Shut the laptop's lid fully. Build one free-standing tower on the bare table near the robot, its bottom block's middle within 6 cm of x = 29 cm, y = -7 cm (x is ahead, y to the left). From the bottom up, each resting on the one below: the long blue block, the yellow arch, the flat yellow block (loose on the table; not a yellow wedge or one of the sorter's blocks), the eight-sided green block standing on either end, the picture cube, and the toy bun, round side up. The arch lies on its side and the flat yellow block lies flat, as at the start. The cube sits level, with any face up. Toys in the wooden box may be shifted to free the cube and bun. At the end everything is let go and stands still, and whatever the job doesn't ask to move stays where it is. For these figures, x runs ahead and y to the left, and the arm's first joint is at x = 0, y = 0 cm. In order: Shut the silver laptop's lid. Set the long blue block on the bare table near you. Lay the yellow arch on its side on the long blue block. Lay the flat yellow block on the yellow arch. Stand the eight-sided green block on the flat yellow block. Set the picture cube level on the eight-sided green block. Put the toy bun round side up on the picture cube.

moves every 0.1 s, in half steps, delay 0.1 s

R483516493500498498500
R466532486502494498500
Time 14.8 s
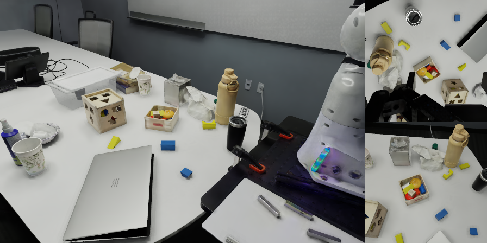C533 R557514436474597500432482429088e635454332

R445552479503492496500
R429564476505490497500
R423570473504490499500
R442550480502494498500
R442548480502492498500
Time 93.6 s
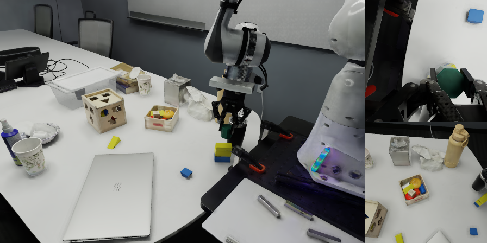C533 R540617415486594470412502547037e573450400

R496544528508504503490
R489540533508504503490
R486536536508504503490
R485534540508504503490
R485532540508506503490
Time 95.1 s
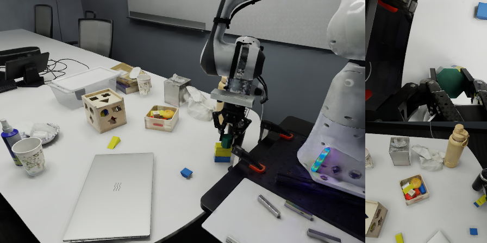C533 R541625414486595471412502547037e569457409

R494510521
R498506512
R499502504
hold
R499496496
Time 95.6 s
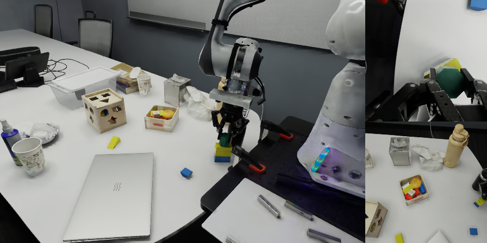C533 R540627418484595473413500549037e569459412

R501496496
R500496498
R502496498
R504496499
R504496499
R504496499
R504496499
R504496499
R504496499
R504496499
R502496498
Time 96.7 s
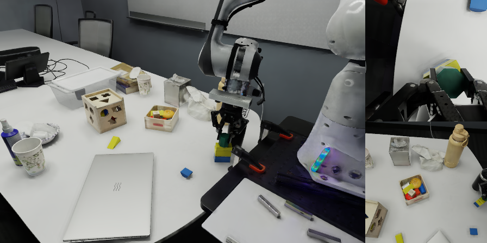C533 R540627418484595473413499549037e568459412

R502496500
R502496502
hold
hold
hold
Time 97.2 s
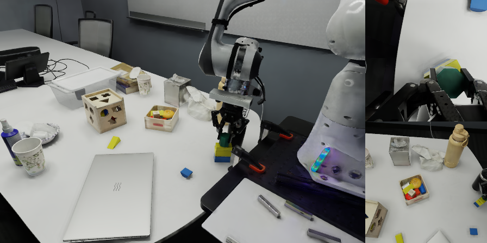C533 R540627418484595473413499549037e569459412

hold
hold
hold
R500502500498500500522
R500502500498500500522
R500502498498500500522
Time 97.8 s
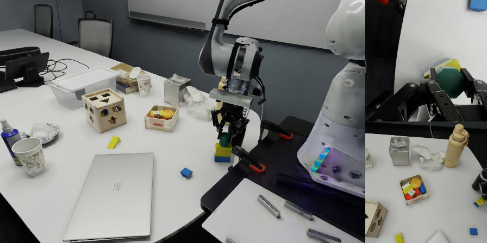C533 R540627418484595473413499549040e569458411

R498500498498500500515
R496500497498500500506
R496500497
R497500495
R495500495
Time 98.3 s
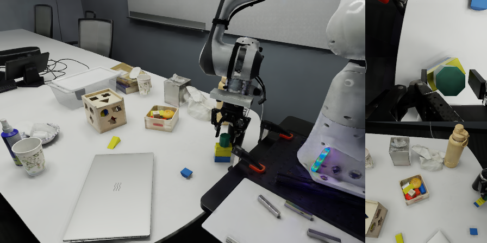C533 R541627418484595473413499549059e569458411

R494500497
R496500499
hold
hold
R498480502
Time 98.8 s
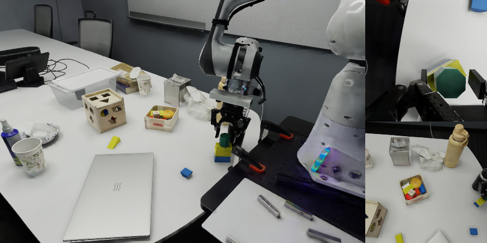C533 R540627418485595473413500549059e569458411

R498462502
R486432512
R479406519
R462408532506494501500
R451420543510488502500
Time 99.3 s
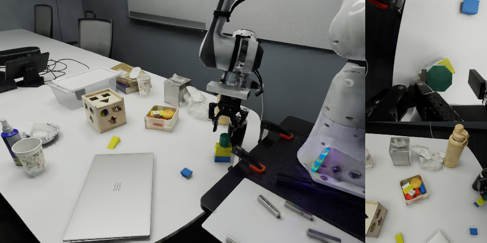C533 R538622420485595472413501549059e569454406

R444438548510484502500
R460464536508488501500
R452482545508484501500
R447494554508480501500
R433498564510476502500
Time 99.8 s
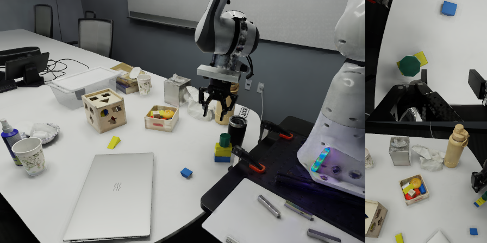C533 R529609427486596476409497542059e572448396

R443506553508482501500
R438516557508480499495
R435524560508476499495
R428528569510472500500
R440530557506480499500
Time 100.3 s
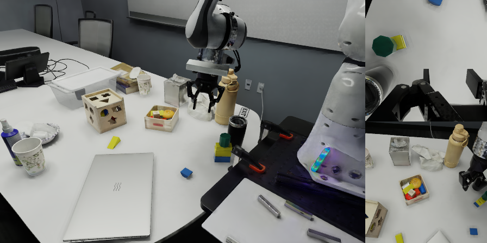C533 R518606437489598481404494526054e569450397

R438532559506478499500
R433534562509474497500
R424534571511470498500
R438532557508478499500
R436534558506476499500
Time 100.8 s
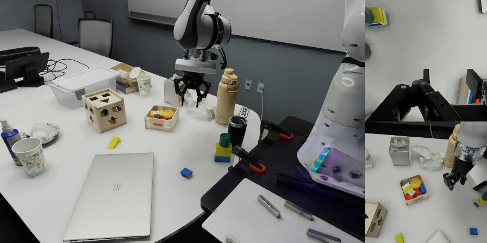C533 R507607447492599487401493510054e563454400

R433536562509474497500
R426534571509468497500
R438534559506474499500
R435538560506474499500
R433542564507470497500
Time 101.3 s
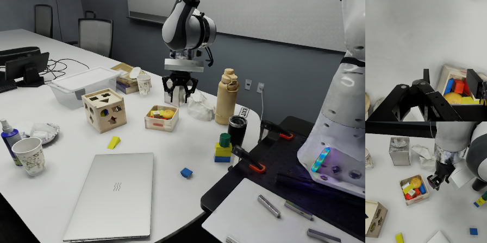C533 R496608456495599491400494496054e556460404

R426544571509466497500
R436542558507472497500
R434548558505472497494
R433554562505472497494
R426556569507470497495
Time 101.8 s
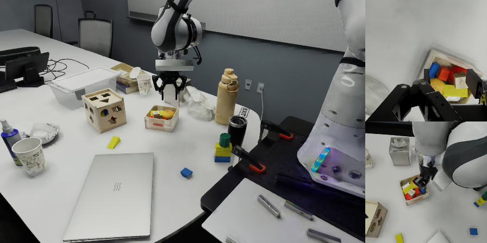C533 R486610466498600496402497482050e550467407

R438554559504474499500
R443564550502478498500
R452568543500482498500
R457568538500484498500
R462566534500486498500
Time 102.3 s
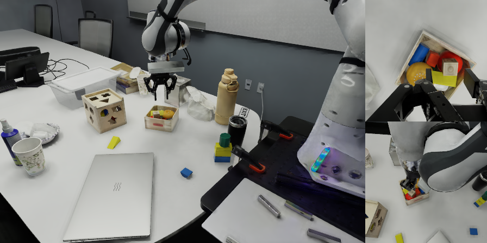C533 R477614474500600499404499472048e545476410

R467560529500486500500
R474552522500488500500
R481550515500490500500
R488548510498492500500
R491550507498492500500
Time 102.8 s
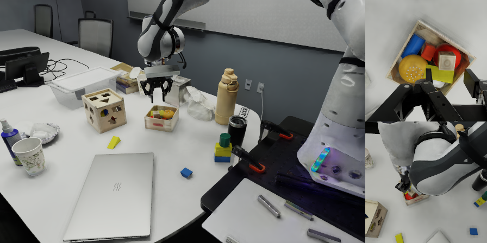C533 R473619478500600500405501468048e542483412

R491550507498494502500
R493552507498494502500
R493548505498494502500
R493544505498494502500
R493538505498494502500
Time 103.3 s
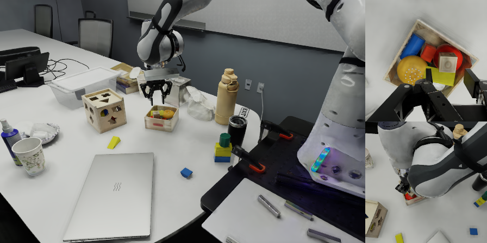C533 R473622478501600500405501468048e541486413

R493534505500494502500
R493532503500494502500
R493532503498494502500
R493528503500494502500
R493522503
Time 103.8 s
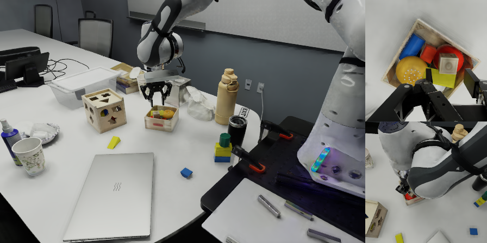C533 R472625478501600500406501467048e540488414

R493512503
R493502503
R495496503
R498494502
R500496498
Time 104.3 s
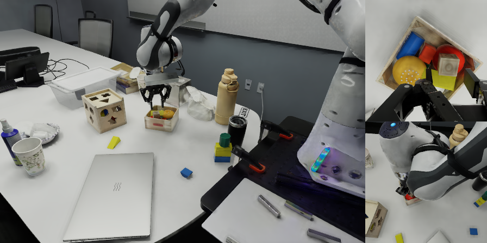C533 R472627479501600500406501465048e539491414

R503496496
R503498496
R505498497
R505498497
R505498497
R505498497
R505498497
R503498494
R503498494
R503496496
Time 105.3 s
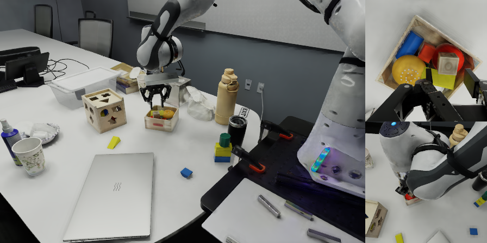C533 R471627479500600500406500465048e539490414

R501496496
R501494496
R500494498
R500496498
hold
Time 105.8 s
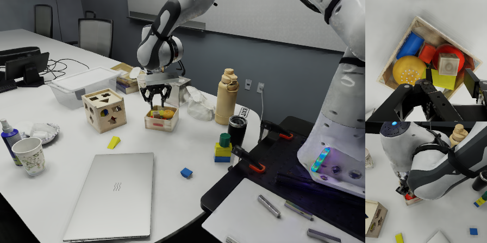C533 R472627479500600500406500465048e539490414

hold
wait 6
R494516501498506500500
R489528502498510500500
R489530504500510500500
R489538506500510500500
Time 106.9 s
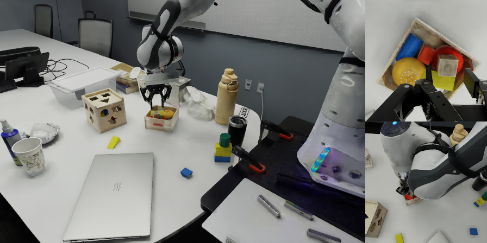C533 R472627478500600499406500466048e539490414

R486540510502510500500
R482540511502510500500
R482538513502508500500
R482536513502508500500
R482534513502506500500
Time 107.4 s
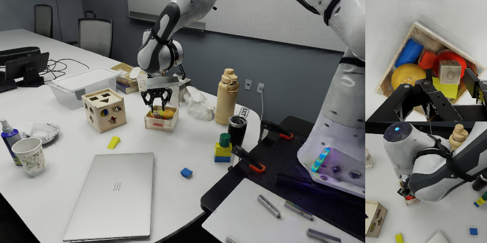C533 R472631478500600499405500468048e539492415

R482534513502506500500
R482534513502506500500
R482530513504506501500
R484524514504506501500
R484520514504506501500
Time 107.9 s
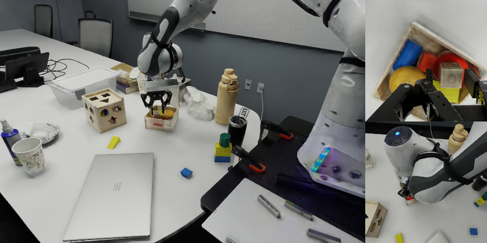C533 R472634478500600498405500469048e538495415

R484516514
R484516512502504500460
R484516512502504500460
R486516510502504500460
R491512507502504498465
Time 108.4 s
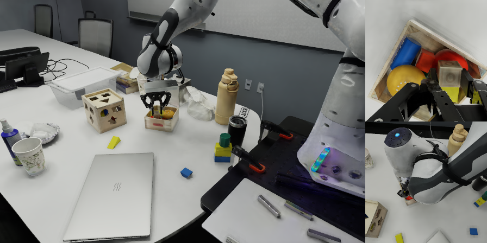C533 R471635478500600499405499470032e538496415

R495508505500502498472
R497502504500500498472
R500500500500498498472
hold
R505500497
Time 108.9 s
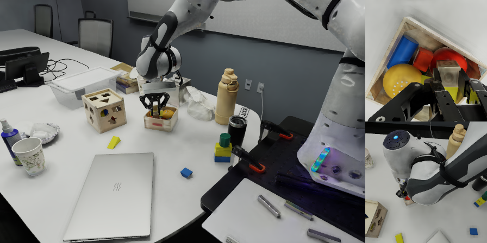C533 R469637480499600500404499472029e537499416

R506500499
R506500499
R506500499
R504500499
R504500499
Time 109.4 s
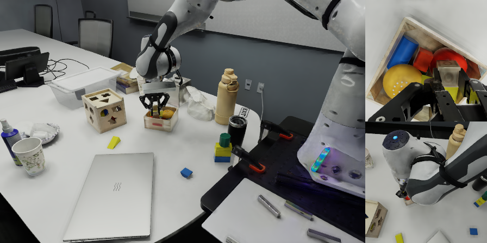C533 R469637479499600500404499471029e537498416

R504500499
R504500499
R504500499
R504500499
R504500499
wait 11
R502480500
R502462500
R502442498
R502426498
R522412479
R541406458500496502490
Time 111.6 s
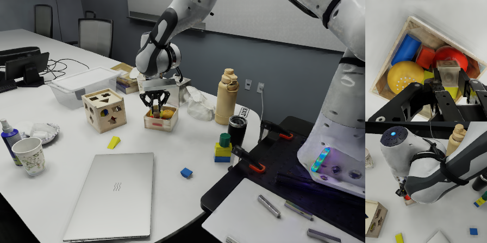C533 R470633480501600500404500471028e538495415

R560414441
R572422431502494502490
R575430427503494505490
R556444442503494505490
R556448444503494505490
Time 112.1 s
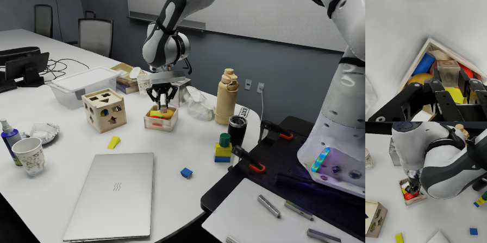C533 R481623471502600498405502470028e542481411

R556450444505494505490
R562450441505492507490
R548454453505494507490
R550452451505494507490
R551452449507494507490
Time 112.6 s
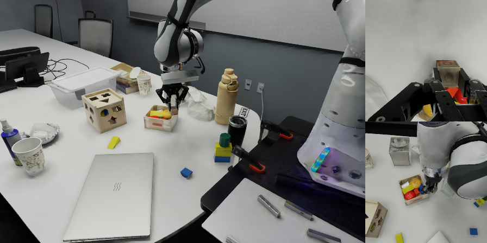C533 R492619461503600497405502467028e548470407

R560452445507492507490
R544456456507494507490
R546454455507494507490
R548452453507492509490
R557450447507492509490
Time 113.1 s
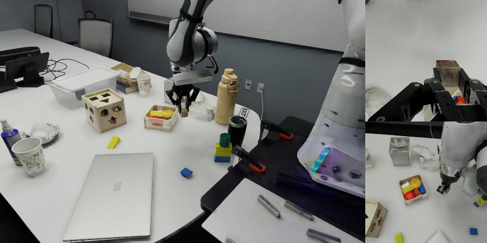C533 R503616452504600497406502465028e553462402

R543454458507494509490
R545454459507494507490
R548452457507494507490
R554452452507492507490
R540456464507494509490
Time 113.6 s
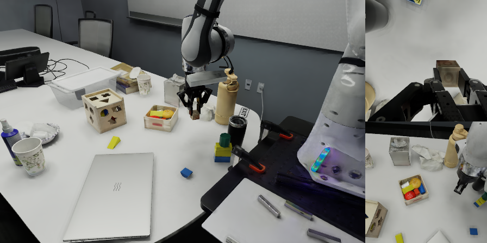C533 R513613443504600497407502463028e558455398

R543456460507494509490
R545458459507494509490
R554458452507494509490
R540462466507494509490
R542464464509494510490
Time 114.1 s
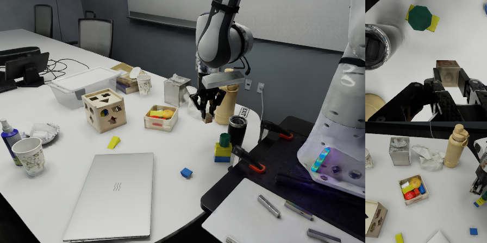C533 R526611432504600496408502461029e566449393

R545468463509494510490
R551472458509494510490
R538474468507494509490
R529486474507496509490
R519496483509496510490
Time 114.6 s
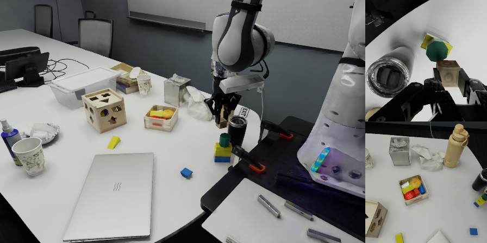C533 R537610422504600496409502458029e571445389

R516504488509496510490
R509504495509496510490
R499510504507496509490
R490514513507498507490
R485518518507498507490
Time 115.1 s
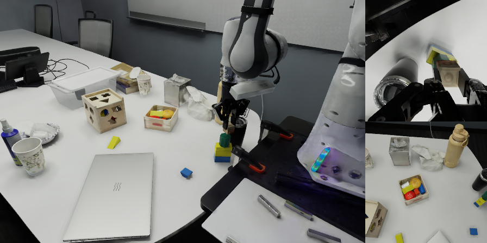C533 R543612417503600497410502457029e571445388

R482516521507498507490
R480516521505498507490
R478516523505498507490
R476514524505498509490
R473512528507498509490
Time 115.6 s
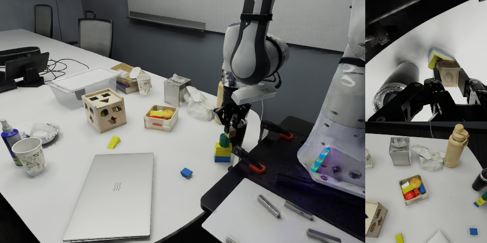C533 R544615416504600497410502457029e568447391

R473510528507500509490
R471508528507500507490
R471504528505500507490
R471500528505500507490
R471498528505500507490
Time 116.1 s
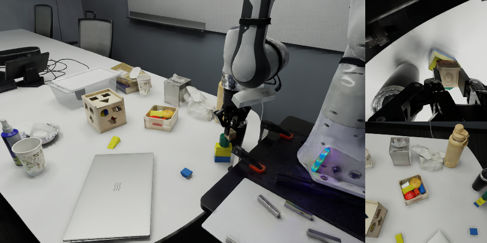C533 R544617416503600497410502457029e566449393

R471498526505500507490
R471498526505500507490
R476498522505500507490
R485500516
R495502507
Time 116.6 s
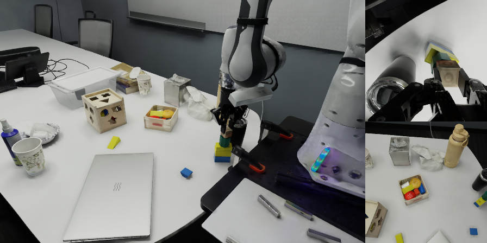C533 R541617419501600499410500457029e566449394

hold
hold
hold
hold
hold
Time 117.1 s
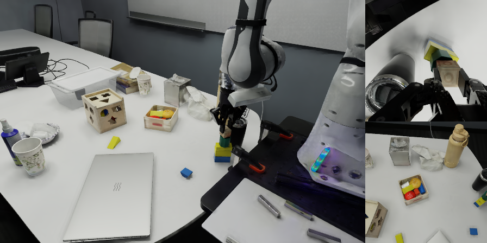C533 R541617420500600500410500457029e565450395

R500498500500500500525
R500498500500500500525
R500498500500500500525
R500498500500500500518
R500498500500500500508
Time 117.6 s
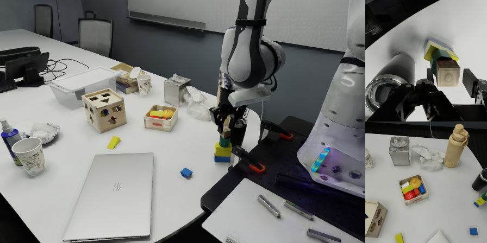C533 R541617420500600500410500457049e566450395

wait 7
R500478500
R500458500
R483438519
R470424536
R455436553498492498500
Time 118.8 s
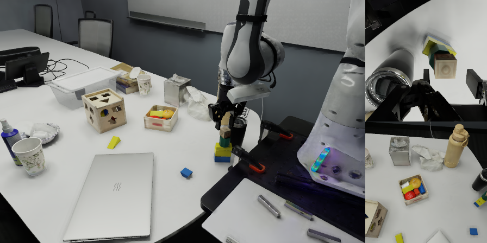C533 R539613422499600500410499457054e568448393

R445454566498486498500
R442476572498480498500
R459494554497484495500
R460510556497480495500
R456522560495476493500
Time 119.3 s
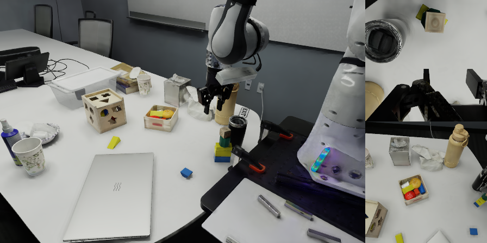C533 R529605432497600502413499450054e572445389

R448530569495472493500
R456532558495478493500
R452536561495476493500
R449538563495472493500
R442540570497466495500
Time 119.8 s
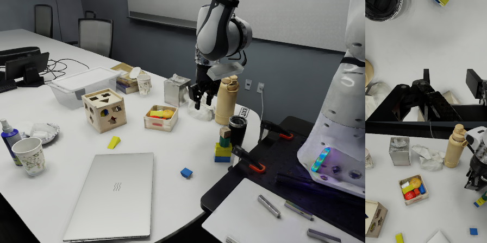C533 R520606444498600501422499437054e567449395

R456536558497474495500
R456538560497472493500
R453540563497468493500
R444538570497464493500
R456536556497472493500
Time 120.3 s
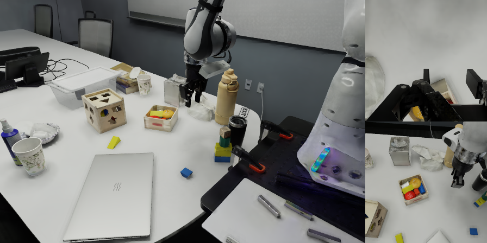C533 R510609455497600501435499424054e562455402

R456538560497472493500
R453542563497470493500
R446542570497466493500
R458540560497474493500
R456544562497474493500
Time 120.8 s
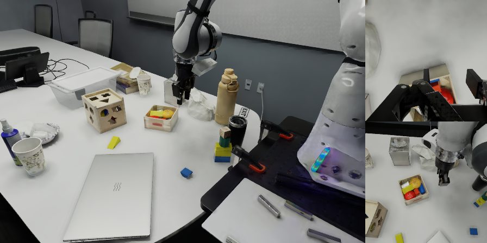C533 R501612466497600501450500414054e558463409

R453548563497472493500
R446552570497468493500
R456548558497474493500
R456556560499476494500
R458562558499476494500
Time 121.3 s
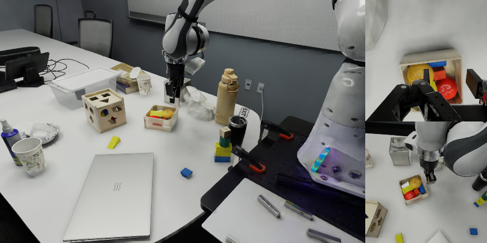C533 R492616476498600501464500407054e555472416

R456564558499476494500
R463560551497480493500
R473562542497484493500
R480560533499490494500
R486558526499492494500
